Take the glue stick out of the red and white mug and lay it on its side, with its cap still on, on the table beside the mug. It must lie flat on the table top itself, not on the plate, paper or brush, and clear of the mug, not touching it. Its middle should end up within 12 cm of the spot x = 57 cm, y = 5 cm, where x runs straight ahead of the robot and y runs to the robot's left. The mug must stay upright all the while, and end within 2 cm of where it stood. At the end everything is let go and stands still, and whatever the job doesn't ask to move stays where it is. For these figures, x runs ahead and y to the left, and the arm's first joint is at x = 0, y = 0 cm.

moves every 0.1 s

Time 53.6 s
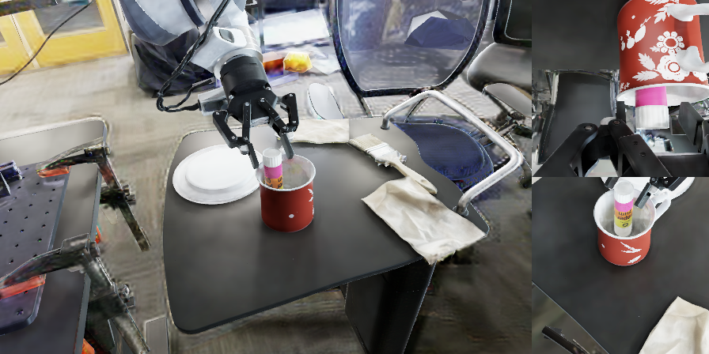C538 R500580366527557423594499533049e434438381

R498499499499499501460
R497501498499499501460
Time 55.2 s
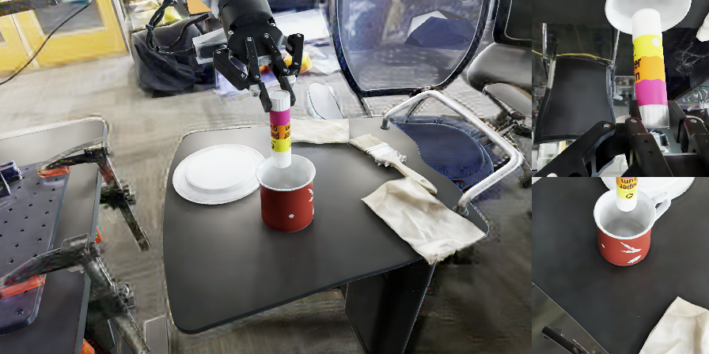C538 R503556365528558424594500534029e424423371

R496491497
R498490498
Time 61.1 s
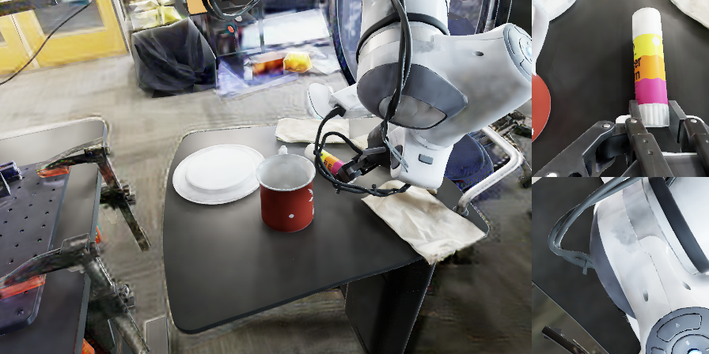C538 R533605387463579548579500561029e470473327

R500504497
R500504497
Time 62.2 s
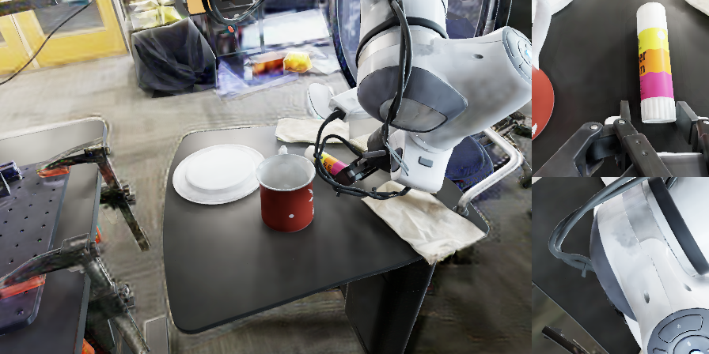C538 R533606385462580547579501562050e470474327

R504467499501500499509
R506448497
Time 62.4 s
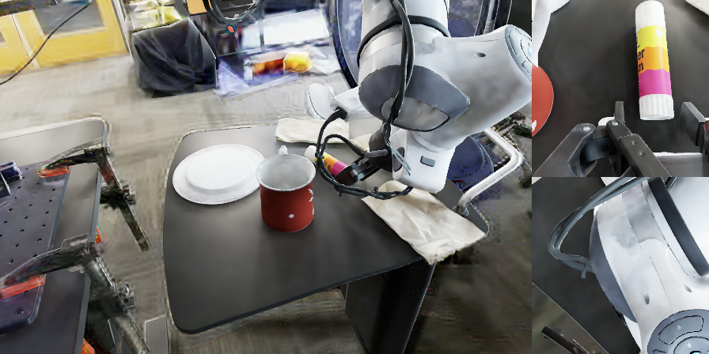C538 R534605385463580546579501561055e470473327

R505432495
R501422494
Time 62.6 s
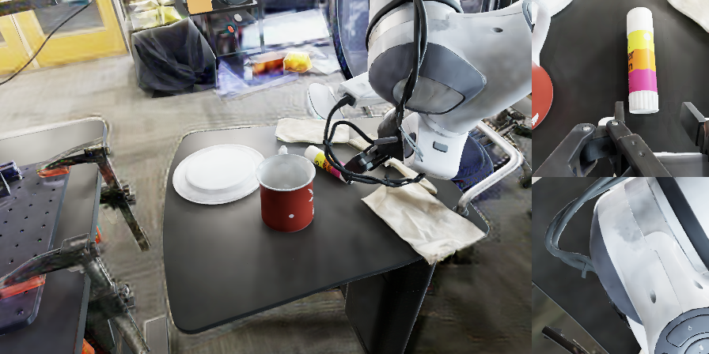C538 R537598384464581546579500561055e470469327

R496426494
R490436495
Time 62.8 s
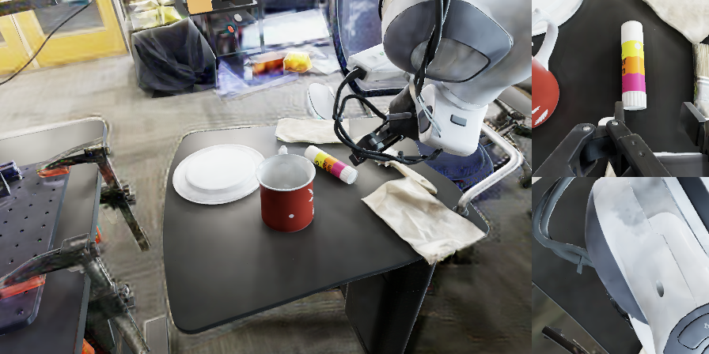C538 R539589383464581546579500561055e468464326

R486455498
R483471501502500503500
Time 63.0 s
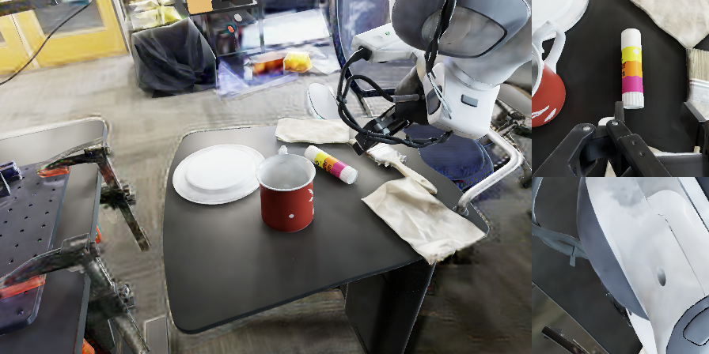C538 R540584382464582546579500562055e467460326

R483481503502500503500
R484485504502500502500
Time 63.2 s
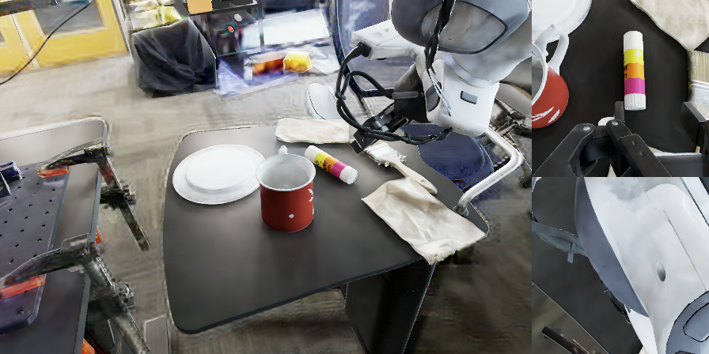C538 R539584381464581545579501562055e467460326

R486485504502500502500
R488484504
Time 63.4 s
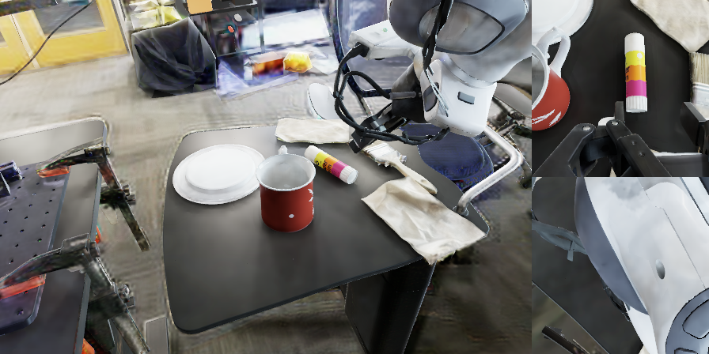C538 R538583382463581546579501562055e467459325

R489485503
R490489501
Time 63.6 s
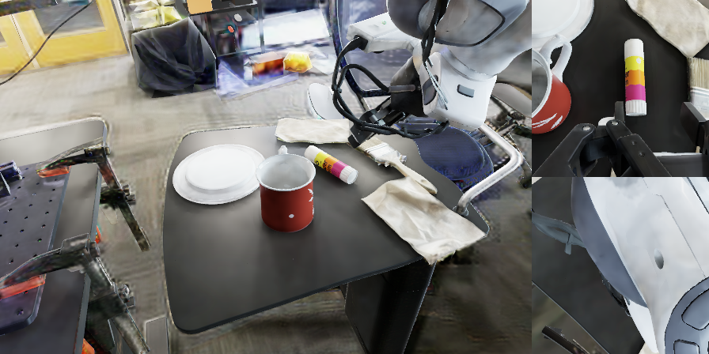C538 R537581382463581546579500562055e466457325

R491494500
R494499501
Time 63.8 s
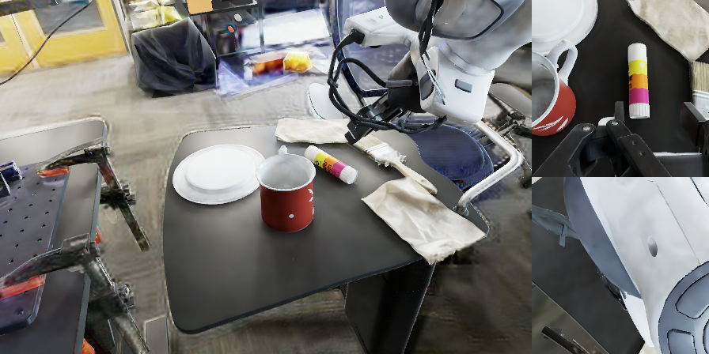C538 R536579382463580546579501562055e465456324

R497502502
R500502502
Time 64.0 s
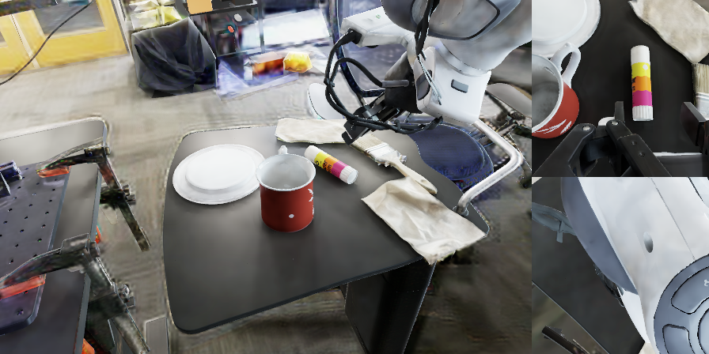C538 R535579382462580546579501562055e465455324

R503502502
R504502501
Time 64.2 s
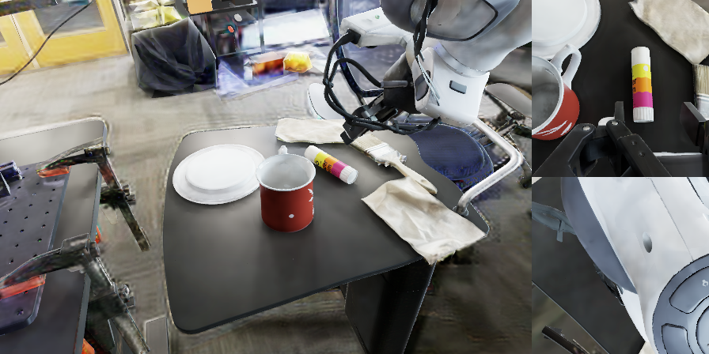C538 R535579382462580547579501562055e465455324

R504502501
R504502501
R504502501
R504502501
R504502501
R504502501
R503502501
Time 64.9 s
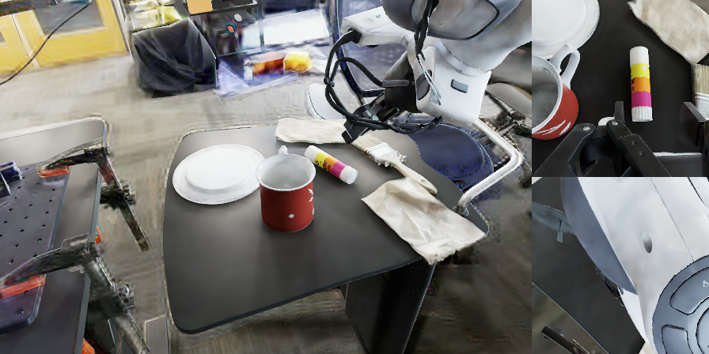C538 R535579382462580547579501561055e465455324

R502503501
R501503501
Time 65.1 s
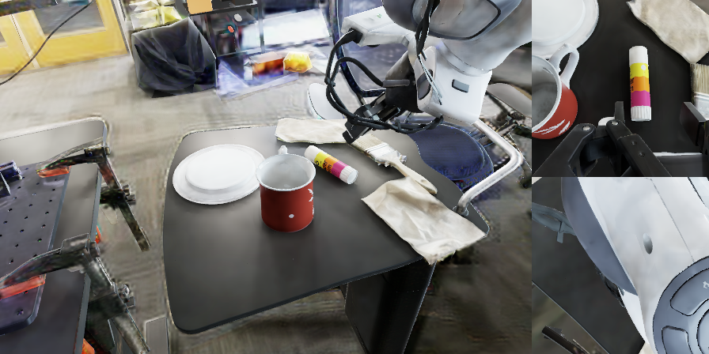C538 R535579382463580547579501561055e465455324

R501503501
R501502500
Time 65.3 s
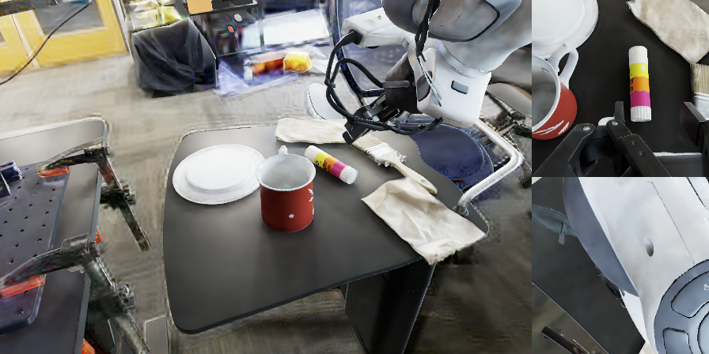C538 R535580383462580547579501561055e466456324

hold
hold
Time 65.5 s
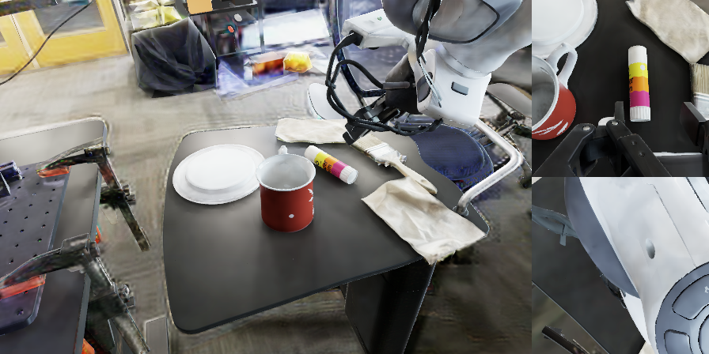C538 R536580383463580547579501561055e466456324

hold
hold
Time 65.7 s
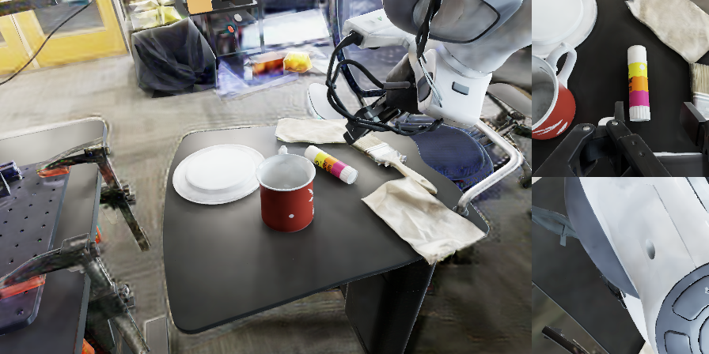C538 R536580383463580547579501561055e466456324

hold
hold
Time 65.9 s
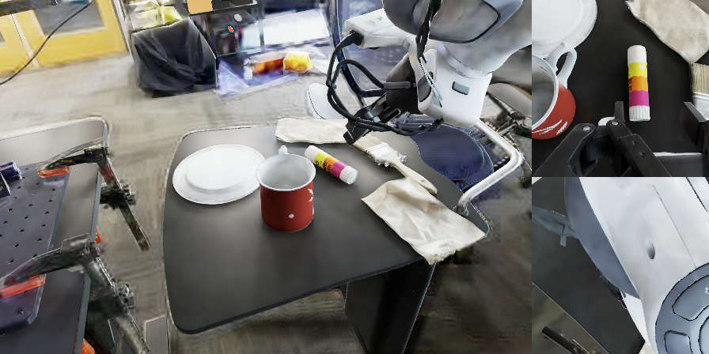C538 R536580383463580547579501561055e466456324

hold
hold
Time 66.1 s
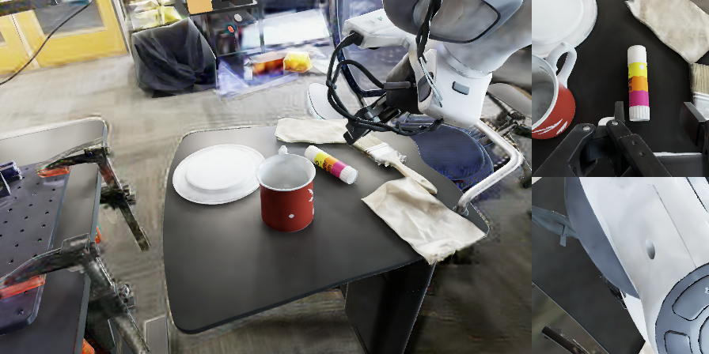C538 R536580383463580547579501561055e466456324

hold
hold
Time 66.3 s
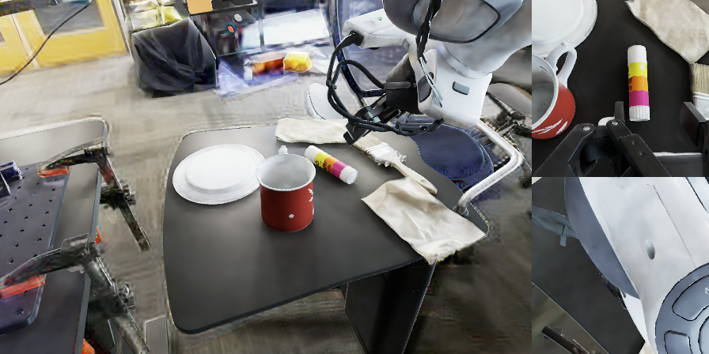C538 R536580383463580547579501561055e466456324

hold
hold
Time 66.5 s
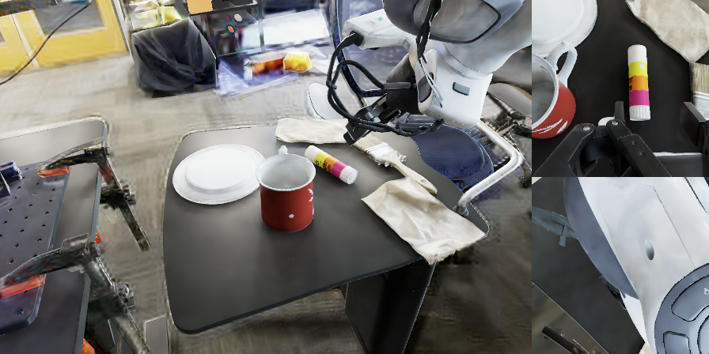C538 R536580382463580547579501561055e466456324

hold
hold
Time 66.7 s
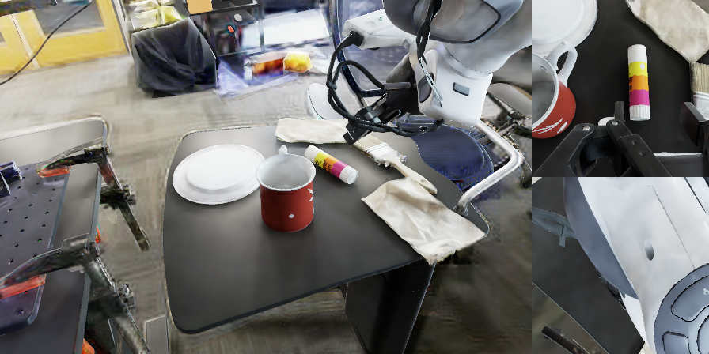C538 R536580382463580547579501561055e466456324

done
